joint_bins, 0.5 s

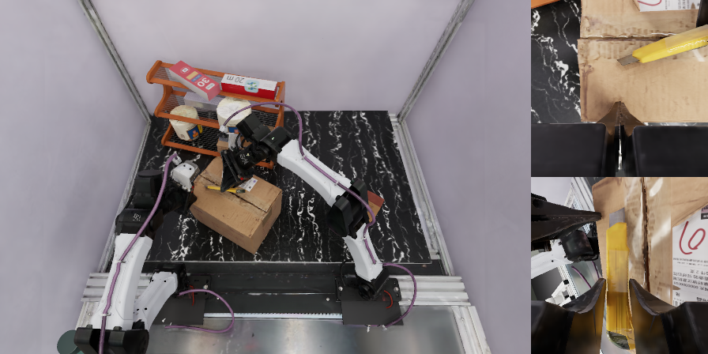R joints 46 125 127 -57 -42 21, 255 142 233, -18 78 -60, 55 -43 -72, 23. L joints -3 46 50 -45 21 19, 231 245 205, 69 -39 -61, -51 -86 -2, 0. Camera -159 2 975, 51 3 -86, 1 -100 -2

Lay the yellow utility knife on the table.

126 126 122 138 133 204 0 128 128 128 128 128 128 0
